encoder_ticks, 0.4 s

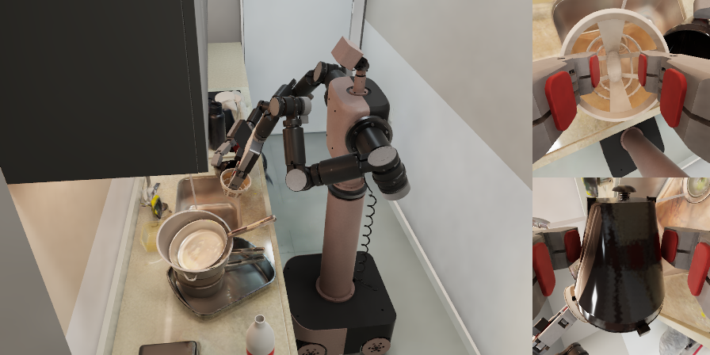R joints -73 46 -150 114 36 -13 -74, 522 -96 85, 49 81 -34, -41 -13 -90, 88. L joints -154 -108 128 -100 -36 124 -55, 474 117 187, 33 -33 -88, -34 -92 21, 60. Camera 510 1557 1190, -9 -82 -56, -99 11 0
1218,2566,338,3346,2454,1905,1206,88,297,823,3507,914,1641,3464,1424,60

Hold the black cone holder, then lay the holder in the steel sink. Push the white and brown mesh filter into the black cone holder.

1247,2616,346,3305,2601,1881,1189,38,348,862,3448,864,1607,3407,1519,85
